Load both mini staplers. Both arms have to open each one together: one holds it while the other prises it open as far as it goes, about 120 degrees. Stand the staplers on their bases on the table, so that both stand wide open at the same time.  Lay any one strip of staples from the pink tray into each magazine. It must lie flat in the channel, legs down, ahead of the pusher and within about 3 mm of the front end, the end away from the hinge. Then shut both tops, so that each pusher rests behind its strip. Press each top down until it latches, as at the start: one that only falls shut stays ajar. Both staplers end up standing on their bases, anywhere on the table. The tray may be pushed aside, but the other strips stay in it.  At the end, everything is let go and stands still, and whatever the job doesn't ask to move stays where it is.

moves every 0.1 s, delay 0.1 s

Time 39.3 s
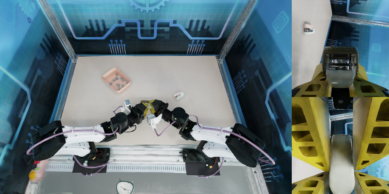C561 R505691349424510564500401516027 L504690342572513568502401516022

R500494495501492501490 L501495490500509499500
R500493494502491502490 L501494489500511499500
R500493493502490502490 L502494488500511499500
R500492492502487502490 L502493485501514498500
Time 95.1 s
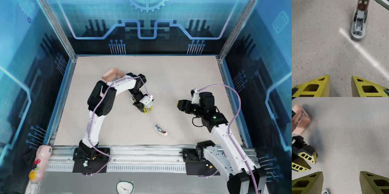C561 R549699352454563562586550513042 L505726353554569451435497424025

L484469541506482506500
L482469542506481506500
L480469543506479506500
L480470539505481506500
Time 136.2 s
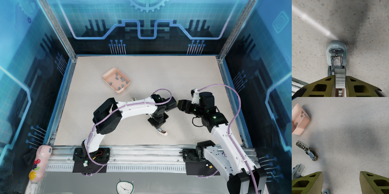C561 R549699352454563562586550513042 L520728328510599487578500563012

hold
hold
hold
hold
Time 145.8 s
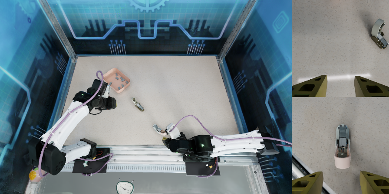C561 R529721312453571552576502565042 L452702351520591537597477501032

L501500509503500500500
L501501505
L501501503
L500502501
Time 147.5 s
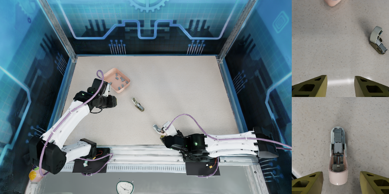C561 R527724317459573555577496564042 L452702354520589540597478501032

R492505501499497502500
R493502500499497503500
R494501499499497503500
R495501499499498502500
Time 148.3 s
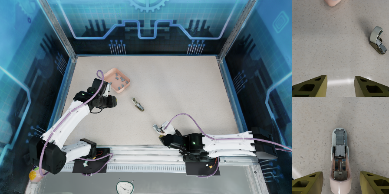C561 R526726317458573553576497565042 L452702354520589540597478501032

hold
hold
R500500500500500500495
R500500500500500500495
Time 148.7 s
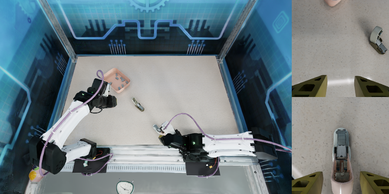C561 R525726317457573553576498565041 L452702354520589540597478501032

R501500500500500500494
R501500500500500500494
R501500500500500500494
R500500500500500500494
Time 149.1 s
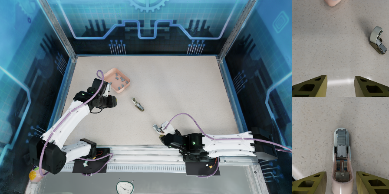C561 R525726317457573553575498566032 L452702354520589540597478501032

R500499500500500500494
R500500500500500500494
R500500500500500500494
R500499500500500500494
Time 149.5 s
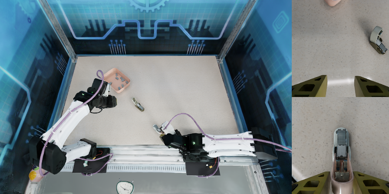C561 R525726317457573553575498566024 L452702353520589540597478501032

R500500500500500500494
R500500500500500500495
R500500500500500500495
R500500500500500500507
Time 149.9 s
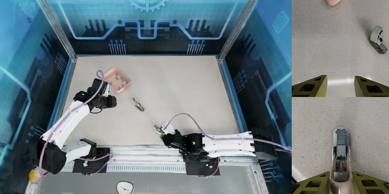C561 R525726317457573553575498566022 L452702353520589540597478501032

hold
hold
hold
R500499501498500498500
R499498501495500496500
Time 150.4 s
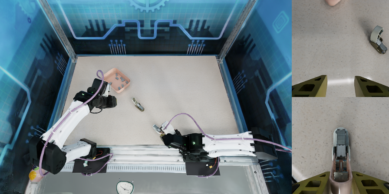C561 R525726317457573553575498566022 L452702353520589540597478501032

R498496502491500492500
R497494501487500488500
R495493501485499486500
R496495499483498485500
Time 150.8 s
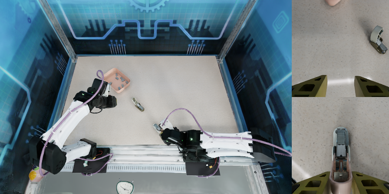C561 R525725319462580547577498564022 L452702353520589540597478501032

R499497498482497485500
R499497497482497484500
R500498496481497484500
R500498495481497484500
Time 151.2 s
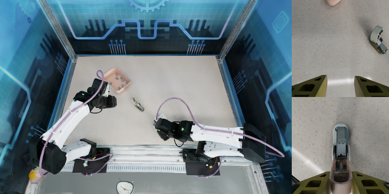C561 R522723321474590534577498563022 L452702353520589540597478501032

R502499495481498484500
R502500495481498483500
R503500495480498483500
R504500495480498482500
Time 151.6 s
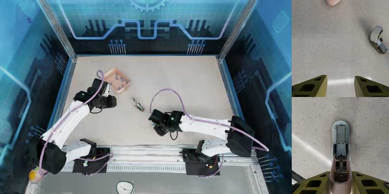C561 R520723323486597519577498564022 L452702353520589540597478501032

R505500494479498482500
R506500493479498482500
R507501492479498482500
R508500491480499482500
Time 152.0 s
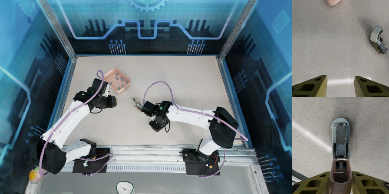C561 R518723326499600504577498564022 L452702353520589540597478501032

R510499490482499485500
R511499489485499487500
R513498488488499489500
R512498488491499491500
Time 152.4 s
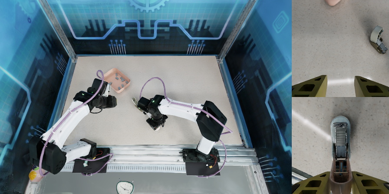C561 R517723327508599493576499565022 L452702353520589540597478501032

R511498488492500492514
R510498489493500493511
R509498490494500493506
R508499492495500494500
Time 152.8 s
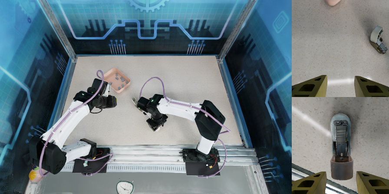C561 R518723326511599490576499565034 L452702353520589540597478501032

R507499493496500495500
R506499494497500497500
R500494501498500498495
R494490507500500499495
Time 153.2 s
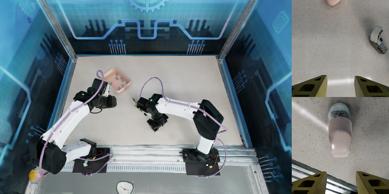C561 R519723324515598486576498565032 L452702353520589540597478501032

R491491510500500500494
R494495509500500500494
R498499507500500499494
R498500506500500499494
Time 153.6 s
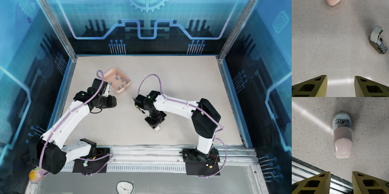C561 R516720326515598486576498565024 L452702353520589540597478501032

R498500505500500500494
R499500504501500500494
R501500503501500500494
R501501503501500500494
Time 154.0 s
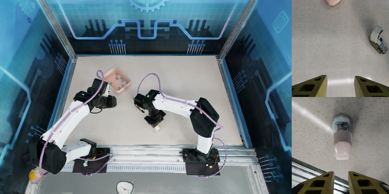C561 R516720327515598485576498565015 L452702353520589540597478501032

R500501503501500500495
R500501503
R500501503
R500501503
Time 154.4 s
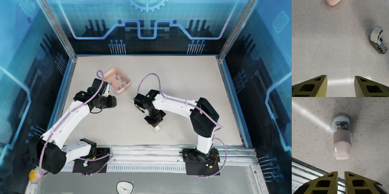C561 R516720327515598485576498565007 L452702353520589540597478501032

R500501502
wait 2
R495506507500500501500
R491511512499500502500
R488516516
R485517516501500504500
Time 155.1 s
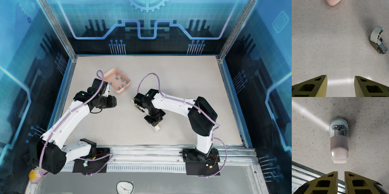C561 R516722329516597484576498565007 L452702353520589540597478501032

R484515514502499504500
R485513512502499504500
R485514511502499504500
R486516511502500504500
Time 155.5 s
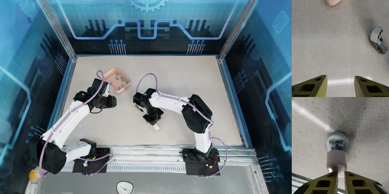C561 R514726332517597483576498565007 L452702353520589540597478501032

R489511509502500504500
R490511508502500504500
R490511507503500504500
R490511507503500504500
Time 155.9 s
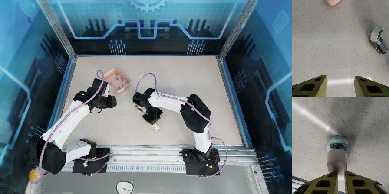C561 R513727332517597482576499566007 L452702353520589540597478501032

R493502503502500504500
R496494499502500504500
R496481500502500503535
R495470502503500504535
R493464504503500504519
R496462503
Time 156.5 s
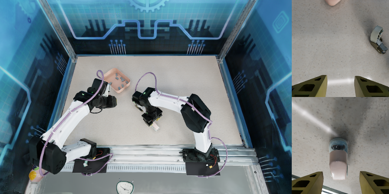C561 R512725334514598484576500566042 L452702353520589540597478501032

R502471498
R506479495
R508486493
R507487494
